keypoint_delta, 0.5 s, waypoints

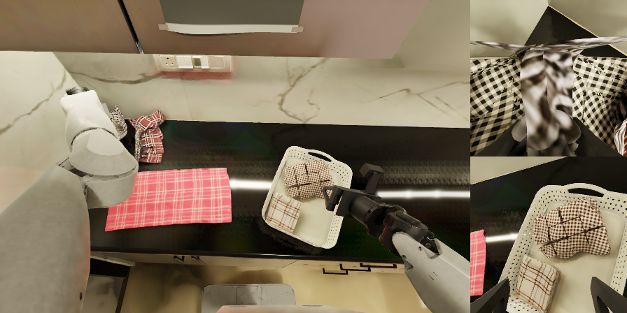R 279 609 234, -18 70 69, 95 30 -6, 71. L -539 739 573, -25 93 27, 86 9 50, 44. Base. Head 0 60. Camera 859, -1 87 50, 100 1 0

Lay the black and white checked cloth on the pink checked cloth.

R496496499495501498504503497 L516466482494499495504499502
